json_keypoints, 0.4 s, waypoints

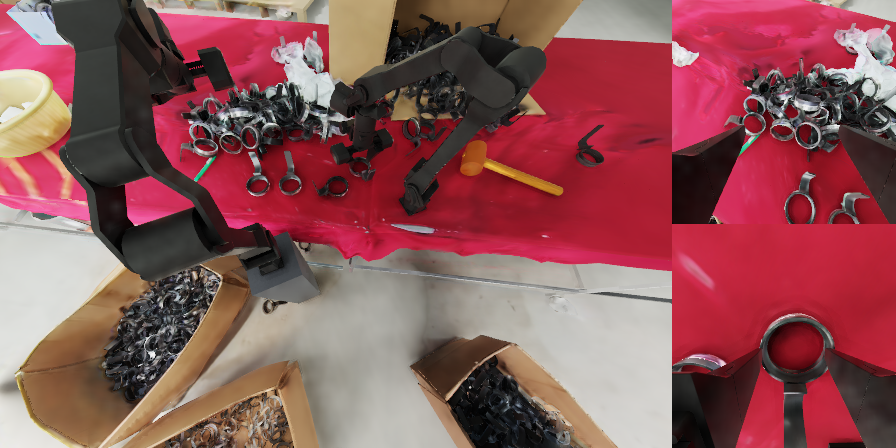R 197 -137 31, 0 0 -100, 2 -100 0, 58. L 354 229 270, 75 -1 -66, -1 -100 0, 86. Camera -187 109 546, 37 -16 -92, -39 -92 0
{"right": {"points": [197.6, -137.0, 151.5, 196.5, -98.2, 31.4, 197.8, -176.6, 31.6]}, "left": {"points": [263.6, 230.3, 349.1, 352.9, 176.0, 269.8, 354.3, 282.0, 269.6]}}

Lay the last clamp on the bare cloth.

{"right": {"points": [201.0, -136.5, 199.5, 199.9, -97.0, 79.4, 201.2, -176.6, 79.6]}, "left": {"points": [263.4, 230.2, 349.3, 352.7, 175.9, 270.0, 354.3, 281.9, 270.0]}}
